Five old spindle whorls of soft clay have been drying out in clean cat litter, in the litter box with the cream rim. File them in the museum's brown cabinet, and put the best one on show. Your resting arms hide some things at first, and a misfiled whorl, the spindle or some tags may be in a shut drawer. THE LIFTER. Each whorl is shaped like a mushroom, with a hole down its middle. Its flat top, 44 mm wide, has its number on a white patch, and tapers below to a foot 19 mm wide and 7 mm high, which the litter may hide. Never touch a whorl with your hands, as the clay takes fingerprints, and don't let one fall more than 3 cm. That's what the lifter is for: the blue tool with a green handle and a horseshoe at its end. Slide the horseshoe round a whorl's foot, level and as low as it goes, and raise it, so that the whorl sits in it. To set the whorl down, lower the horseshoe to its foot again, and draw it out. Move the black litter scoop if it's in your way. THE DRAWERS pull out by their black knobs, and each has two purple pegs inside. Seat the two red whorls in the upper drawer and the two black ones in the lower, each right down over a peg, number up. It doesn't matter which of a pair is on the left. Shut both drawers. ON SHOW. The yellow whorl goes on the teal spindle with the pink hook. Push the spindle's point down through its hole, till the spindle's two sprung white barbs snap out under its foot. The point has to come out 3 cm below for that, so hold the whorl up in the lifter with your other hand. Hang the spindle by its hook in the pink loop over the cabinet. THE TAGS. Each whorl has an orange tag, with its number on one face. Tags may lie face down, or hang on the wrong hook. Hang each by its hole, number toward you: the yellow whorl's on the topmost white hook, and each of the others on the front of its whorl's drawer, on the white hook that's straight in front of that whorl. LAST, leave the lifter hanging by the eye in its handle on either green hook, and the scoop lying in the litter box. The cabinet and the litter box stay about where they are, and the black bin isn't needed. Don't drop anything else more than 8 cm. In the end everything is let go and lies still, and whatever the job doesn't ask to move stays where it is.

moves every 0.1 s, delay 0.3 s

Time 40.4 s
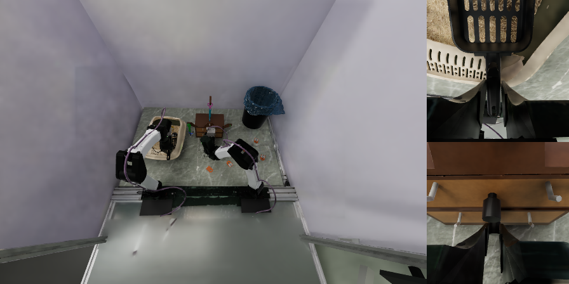C560 R502724394500528596600501500017 L434715354494599515599504515021

R501500451 L499456509535500505490
R501500456 L499469513527498504490
R501500465 L499481514518497503490
R501500471 L501486513512497502490
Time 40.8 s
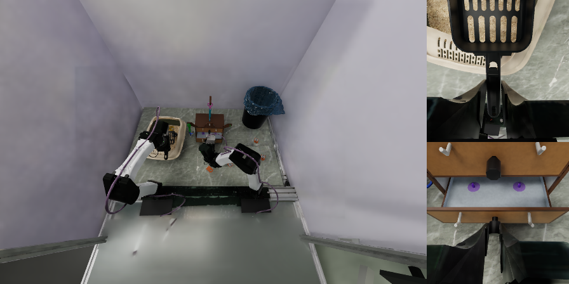C560 R501724379500527596600501500017 L434699352491588548599503512021

R501500480 L502488512509497500490
R501500487 L502489510508497499490
R502500491 L502490510508498499490
R501500492 L503490510508498499490
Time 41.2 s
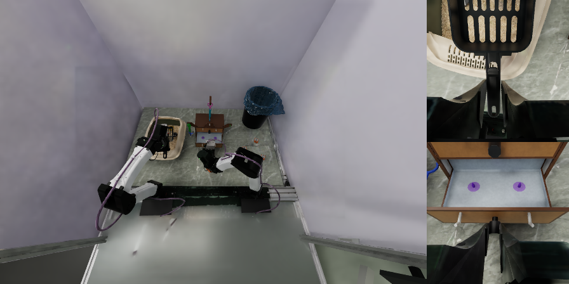C560 R501724371500528596600501500017 L433697353488583555599506512021

R501500492 L503491508507498499490
R501500492 L502492505505499499490
R501500493 L501495503
R502500495 L500498501
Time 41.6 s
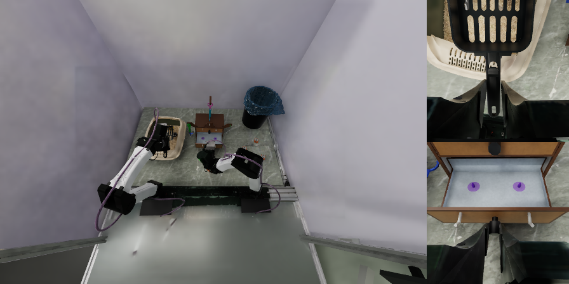C560 R501724370500528596600500500017 L433695355488580558599505514021

R501500498
hold
hold
hold
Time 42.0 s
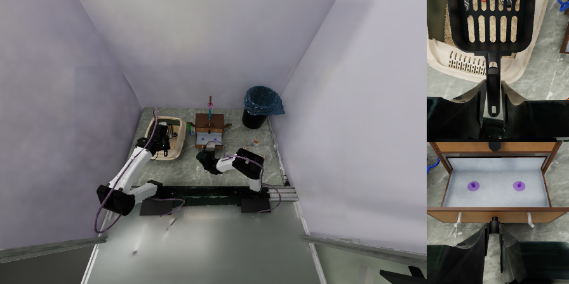C560 R501724368500529596600500500017 L433694355487579560599504515021

R501499500500500499519
R501499500500500499519
R501500500500500499517 L509502493500499498490
R502503501 L517504485500499497490
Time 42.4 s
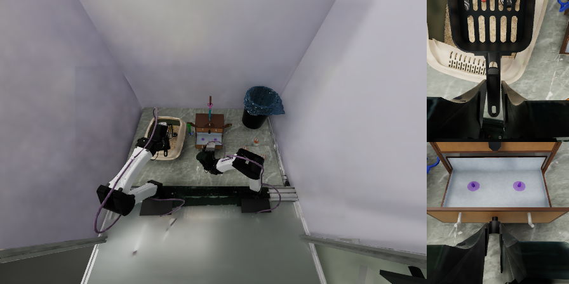C560 R501724368500529596600501500026 L433694355487579560599504515021

R503506501 L533507472500499496490
R503506501499500497500 L541512459499498495490
R503503490 L548517449497499496490
R503500479 L548520443496498497490
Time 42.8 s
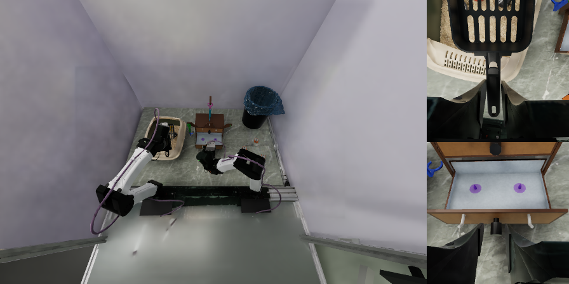C560 R501722368499528596600502500035 L439694353491578563599501513021

R515492471496496496500 L545524444497499501490
R527481468493493496500 L541527446497499504490
R548468472490490496500 L531534458498497505490
R558463475487486496500 L523537469500495505490
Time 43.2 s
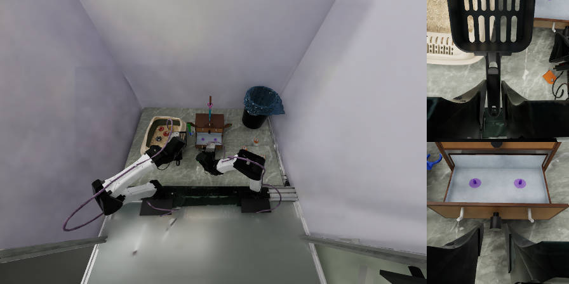C560 R501724363497531595600498504035 L460697337504578562600494501021

R563463477486484496500 L514540484501493503490
R563465478486482494500 L512539494503493500490
R553472479488482492500 L510542502503494499490
R545480480489482490500 L508545505503496500490
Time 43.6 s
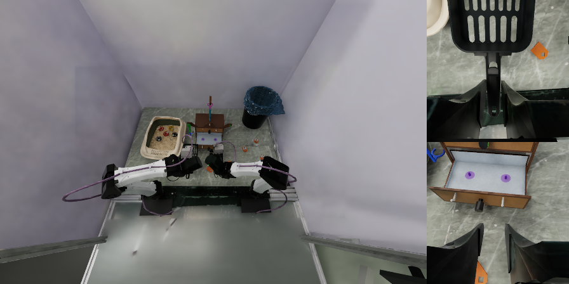C560 R517709355486537592599503513035 L472708323503581559600498497021

R532495482489484488500 L505545506503497501490
R522501485490486488500 L503544507502497502490
R508502490492489491500 L503534506502498501490
R501498495495492495500 L502526506503498501490
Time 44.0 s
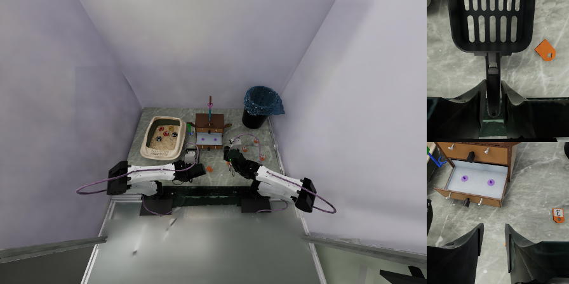C560 R533697351476542587597505524035 L475721323501581559600498501021

R497495499498495498500 L500519505503499500490
R496492502 L498516505502498501490
R496489504 L495513504502498503490
R496488505 L493509503502499504490
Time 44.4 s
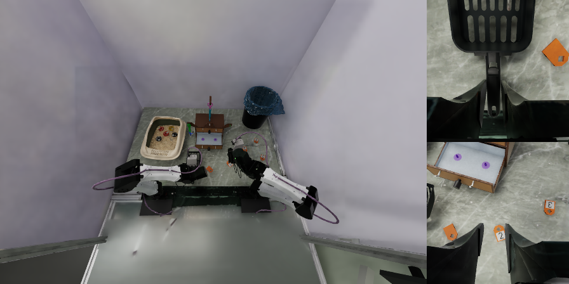C560 R536700347473551581595500532035 L477730323502580560600497501021

R496489505 L492506502502499504490
R497494504 L490504503501499504490
R498498502 L489504502501499505490
R499499502 L489504502501499505490
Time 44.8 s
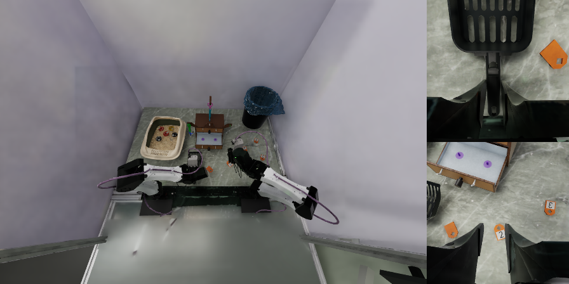C560 R536698348471551581594500533035 L478733324503580560600495501021

R499498501 L490504501501499505490
R499498501 L491503501501499504490
R499498501 L493502500500499503490
R499498501 L494502500
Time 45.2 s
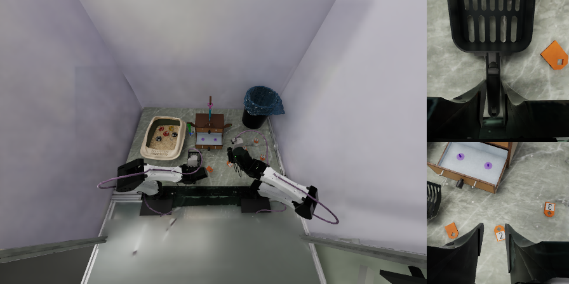C560 R536698348472551581594500533035 L478733324502579561600496502021

R499498501 L497501499
hold
hold
hold
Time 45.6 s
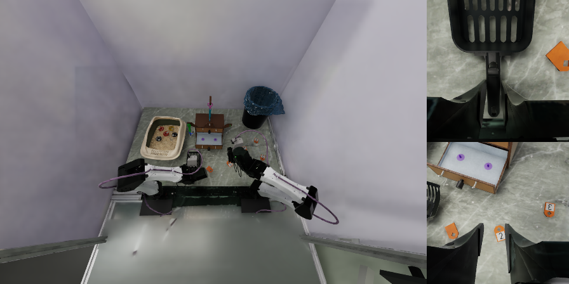C560 R535698348471551581594500533035 L476733324500579561600498502021

hold
L501499500500500500516
L501499500500501500516
L501499500500501500514
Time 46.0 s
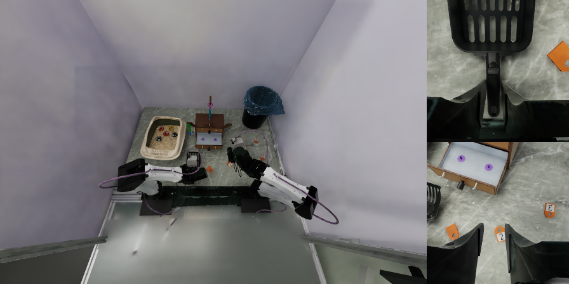C560 R535698349471550581594500533035 L476734324500579561600499502021

hold
L500500500
L498500499500500501500
L500489496
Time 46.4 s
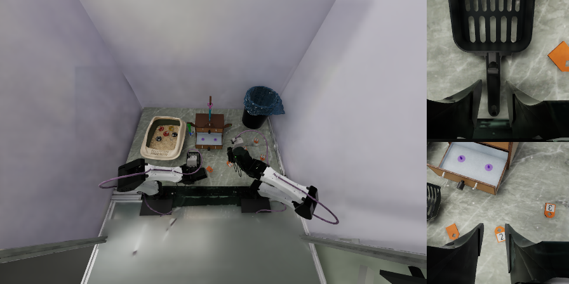C560 R535698349471550581594500533035 L476734324499579561600499502036

L501479492500501500500
L499460503503503501500
L500444514507505500500
L497437538512504499500
L493438556515504500500
L488447572517502502500
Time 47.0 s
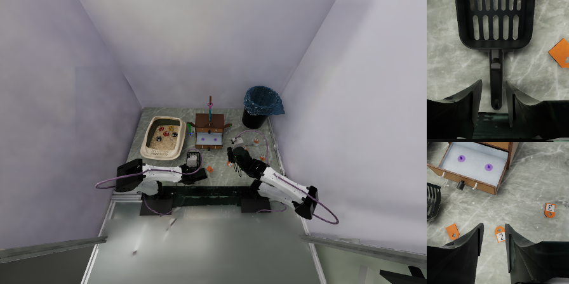C560 R535698349471550581594500533035 L476726324500578562600500501036

L491451578518504502500
L498456582518505500500
L502457585519506498500
L504462587517507496500
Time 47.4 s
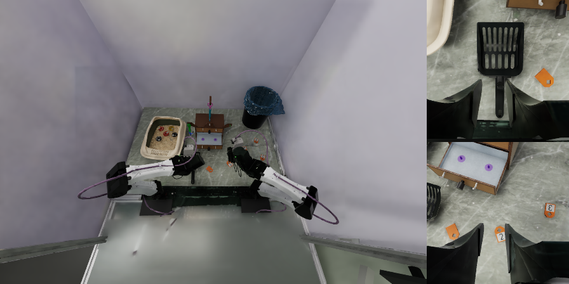C560 R535698349471550581594500533035 L470712341497570571600501504036

L507469586515508496500
L510474579514509496500
L514474573514510496500
L517474558513510495500
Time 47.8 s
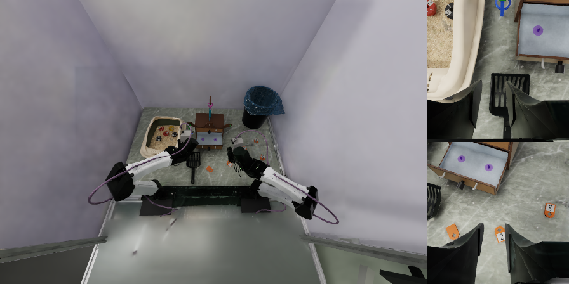C560 R535697349471550581594500533035 L464706365492561579600503507036

L517473547512509494500
L516475532510508494500
L515477522509507494500
L513479515508506495500
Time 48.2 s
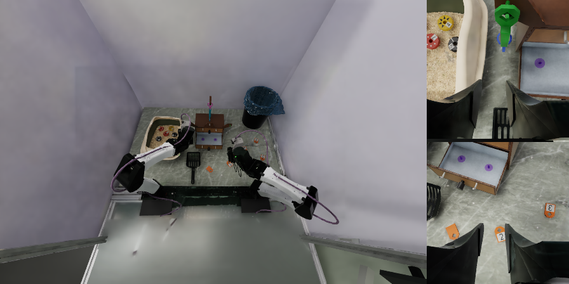C560 R535697349471550581594500533035 L464705381494557582600504504036

L512481513507505495500
L511482512506505495500
L511483512506505495500
L510483511506504495500
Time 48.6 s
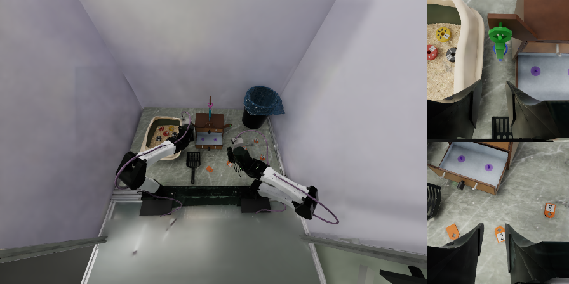C560 R535697349471550581594500533035 L464704383496555584600504502036

L507487509505502496500
L504492505503501497500
L501496502
hold
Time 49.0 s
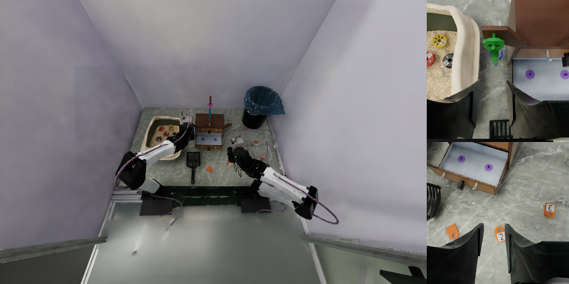C560 R535697349471550582594500533035 L467700386501551586600500499036

hold
hold
hold
hold
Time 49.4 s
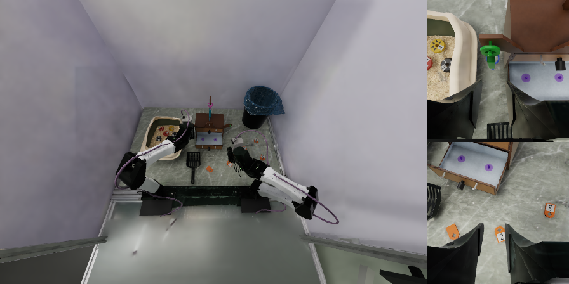C560 R535697349471550582594500533035 L467699387502550587600499498036

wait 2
L499505508
L498511517
L499515524
L500520527
L503518523
L505512521
L505506515
L505503509
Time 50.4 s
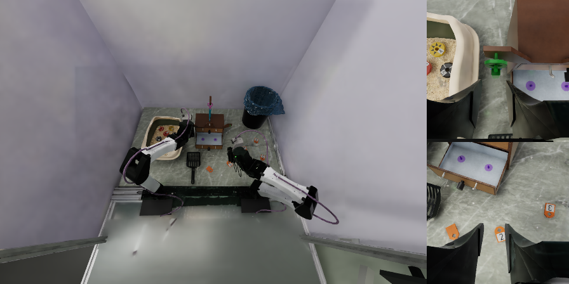C560 R535697349471550582594500533035 L466704394500551586600499500036

L504502504
L503503502
L503504502
L503504502
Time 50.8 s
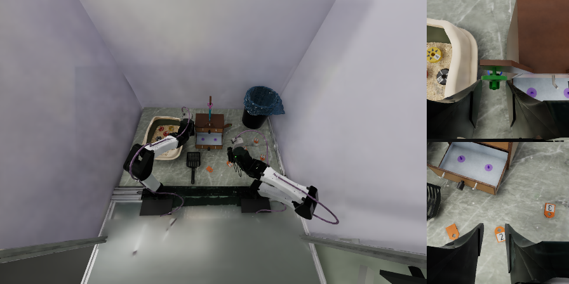C560 R535697349471550582594500533035 L466705397501550587600499500036

L502504501
L502504501
L501502500
hold
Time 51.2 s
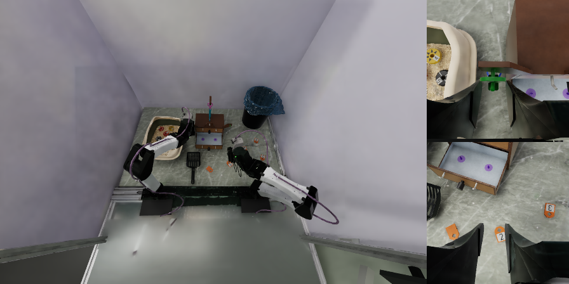C560 R535697349471550582594500533035 L467705397502550587600499499036

hold
hold
L500500499500500501464
L500500499500500501464
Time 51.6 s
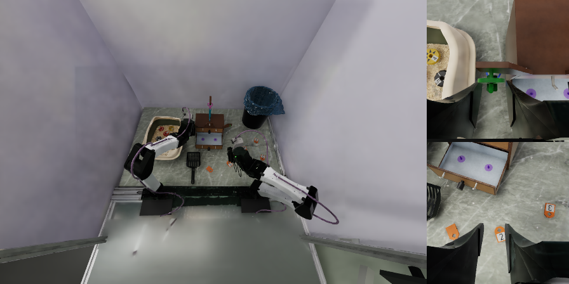C560 R535697349471550582594500533035 L467706397502550587600499498036

L500500499500500501477
L500501499500500500489
L500500500500500500489
L500501500500500500489
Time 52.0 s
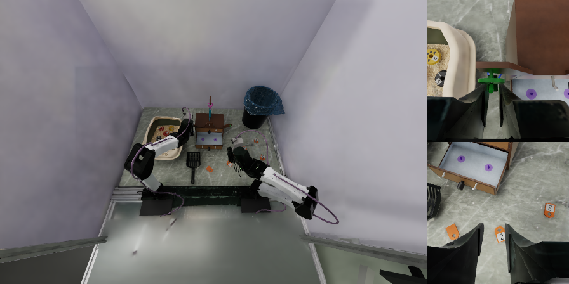C560 R535697349471550582594500533035 L467706397502550587600499498012

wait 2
L500498499
L500495499
L501493497
L502491495
L501490493
L499488492
L499486489
L499485486
L499484484
L499486482
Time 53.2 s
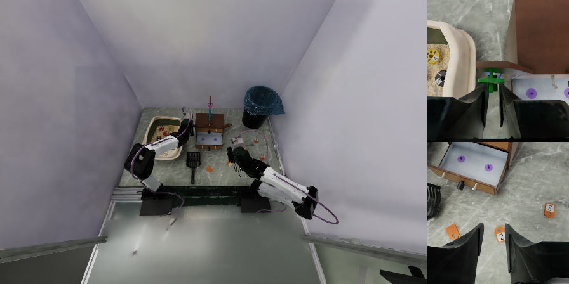C560 R535697349471550582594500533035 L467705397502550586600500498013

L496488473498499501490
L494488465497498501490
L488478459496498501490
L482469458495497502490
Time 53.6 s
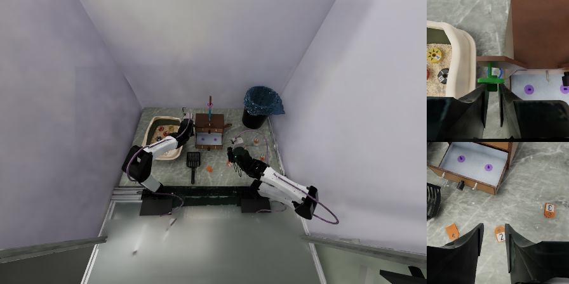C560 R535697349471550582594500533035 L467702394502550587600500497013

L474453462496495501490
L469440466498494501490
L459437468499493499490
L447443467499492499490
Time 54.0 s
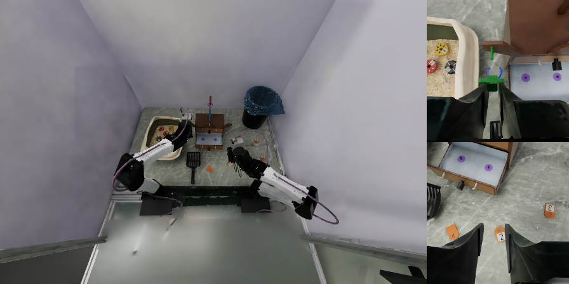C560 R535697349471550582594500533035 L465692384503551586600501496012

L431472468497492500490
L421496471495492501490
L421520477494494502490
L426538481493496503490
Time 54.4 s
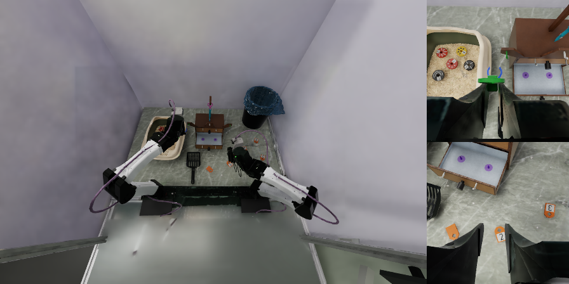C560 R535697349471550582594500533035 L453670377499546589600497503012

L433549487493498503490
L437549493496499502490
L451544499500501501490
L464538503503503501490
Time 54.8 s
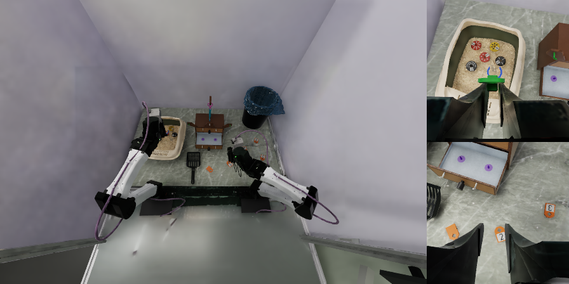C560 R535697349471550582594500533035 L425677371485549586598499518012

L484534506505505501490
L494532508506506501490
L499534508505505500490
L500537507503504500490
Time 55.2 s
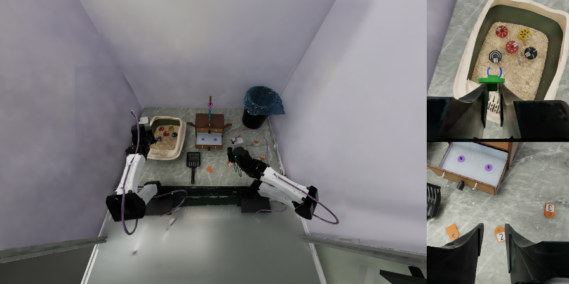C560 R535697349471550582594500533035 L409692370481553583597501522013

L500532506503502500490
L501525505503502500490
L500511505504501500490
L500503504504501500490
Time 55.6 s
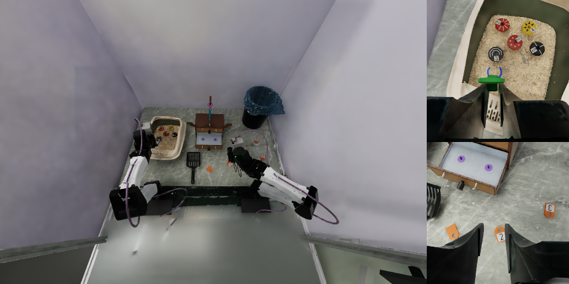C560 R535697349471550582594500533035 L409705370483553583598501519013

L500500503503501499490
L501502500
L501504498
L501505498
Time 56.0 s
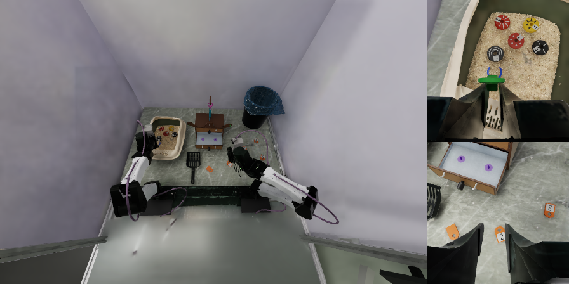C560 R535697349471550582594500533035 L408707372483550585598501519013

L501505497
L501504498
L501502499
hold
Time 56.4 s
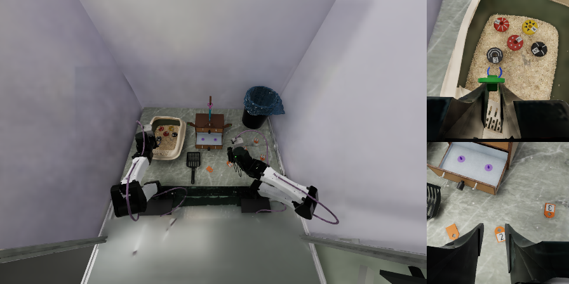C560 R535697349471550582594500533035 L408707372484550585598500518013

hold
hold
L499505503
L498512507
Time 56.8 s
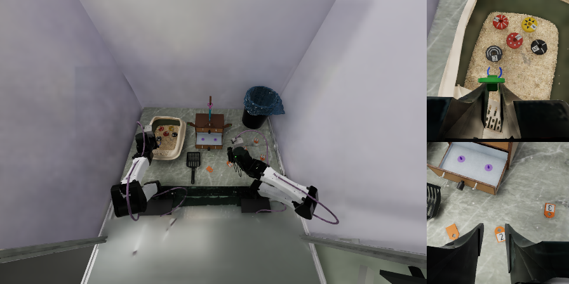C560 R535697349471550582594500533035 L409708372485550585598500518013

L497515510
L497516512
L498510514501500501490
L498505516
L498503517
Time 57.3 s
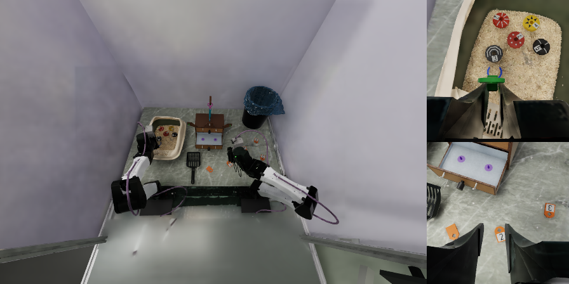C560 R535697349471550582594500533035 L408713373485552584598499518013

L498502517
L498498518
L499495519
L499494518
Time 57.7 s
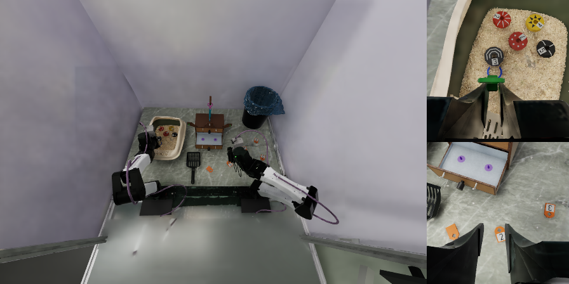C560 R535697349471550582594500533035 L407716377485552584598499518013

L499494518
L499494513
L500494510
L500495507
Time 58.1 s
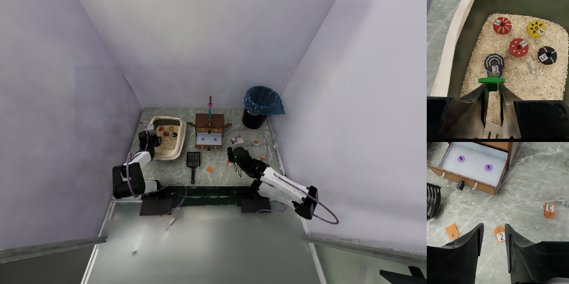C560 R535697349471550582594500533035 L406716381485551585598499518012

L500495506
L500494506
L501495506
L500495505
L501496503
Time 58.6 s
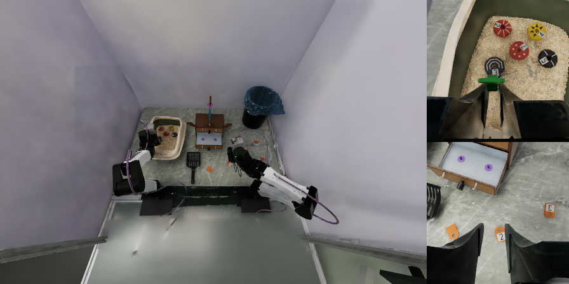C560 R535697349471550582594500533035 L406716382485551585598499518012

L501499501
hold
L501502499
L501502499
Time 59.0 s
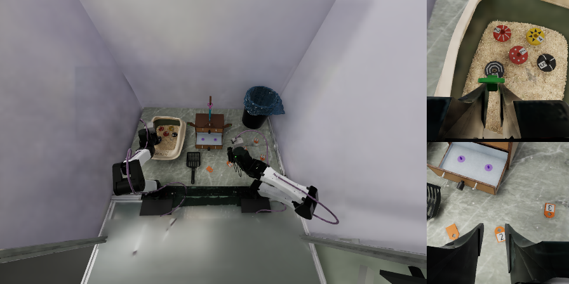C560 R535697349471550582594500533035 L406715384484550585598500518012

hold
hold
hold
hold
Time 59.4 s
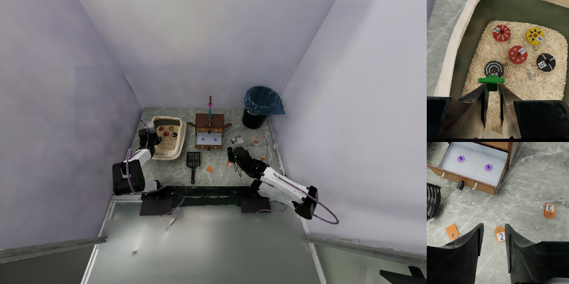C560 R535697349471550582594500533035 L406715383484550585598500518012

hold
L499496500501501500490
L499492500502501500490
L499488501503501501490
L499485501505500501490
L499485501505500501490
L498486500504500501490
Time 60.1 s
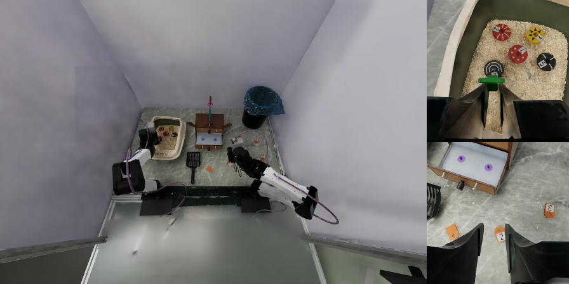C560 R535697349471550582594500533035 L406715383484551585598500518012

L499489500504500501490
L499491500503500501490
L499485498504500501490
L499478496505500501490
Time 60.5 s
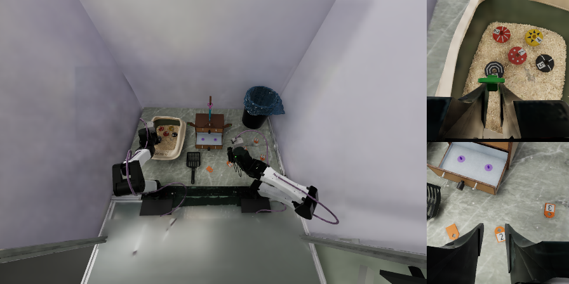C560 R535697349471550582594500533035 L406714383484550585598500518012

L500469492502500501490
L501464489497500500490
L501445492495500499490
L500430494495500499490
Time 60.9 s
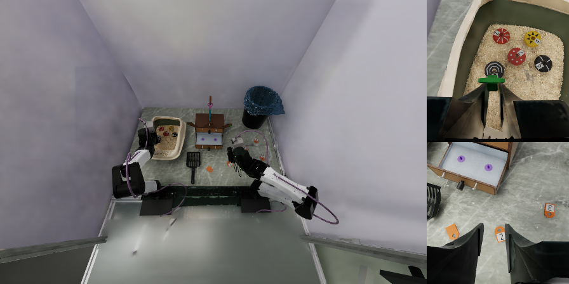C560 R535697349471550582594500533035 L407710383484547587598500518012

L517435489495505499490
L534449481494509499490
L557479472492515499490
L569498469491518499490
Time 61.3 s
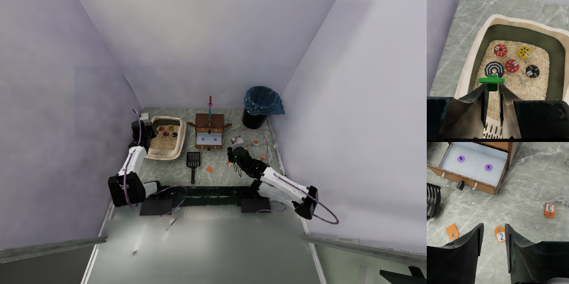C560 R535697349471550582594500533035 L406685385484544588598500518012

L572506471492519499490
L571505476494518499490
L570504481496517499490
L569502486498516499490
